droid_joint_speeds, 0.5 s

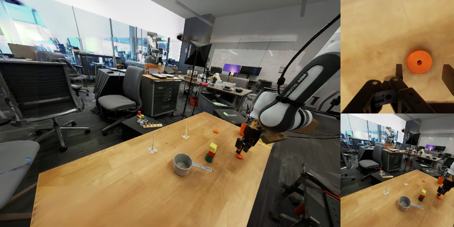R joints -4 31 -4 -141 14 173 -1, 442 -82 43, -1 0 -100, 34 94 0, 56. Camera 385 557 452, 66 -61 -44, -63 -77 12

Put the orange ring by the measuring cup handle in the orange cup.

[-0.05, 0.16, 0.05, 0.07, 0.00, 0.09, 0.00, 0.37]
